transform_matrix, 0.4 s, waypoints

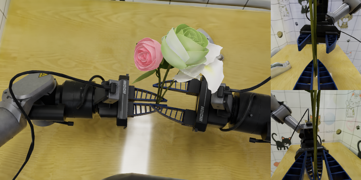R 339 -15 222, 7 100 2, 100 -7 3, 39. L 339 -27 169, 7 -100 -1, -100 -7 1, 7. Camera 128 7 920, 30 4 -95, 12 -99 0
right matrix: -0.031 0.997 0.066 0.339 -0.016 -0.066 0.998 -0.015 0.999 0.030 0.018 0.222; gripper: 0.039
left matrix: 0.009 -0.998 0.069 0.339 -0.010 -0.069 -0.998 -0.027 1.000 0.008 -0.011 0.169; gripper: 0.007

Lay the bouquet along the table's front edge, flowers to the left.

right matrix: -0.020 0.902 0.432 0.410 0.001 -0.432 0.902 -0.009 1.000 0.018 0.007 0.208; gripper: 0.040
left matrix: 0.024 -0.901 0.433 0.410 0.008 -0.433 -0.901 -0.025 1.000 0.026 -0.003 0.155; gripper: 0.000
